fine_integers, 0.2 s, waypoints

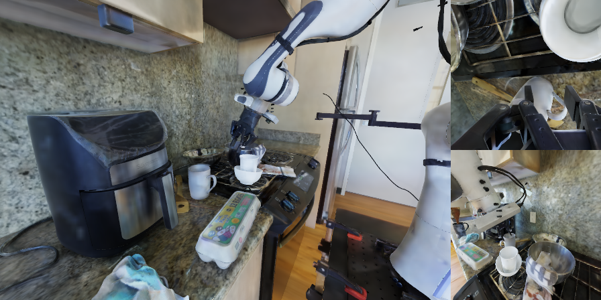R 580 -109 201, 41 8 -91, -88 30 -37, 40. Camera 218 524 385, 53 -81 -26, -84 -55 1
57952,-10916,20130,-16384,22011,-2573,3971

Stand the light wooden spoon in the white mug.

63027,-10721,18484,-18404,21624,-3018,3969
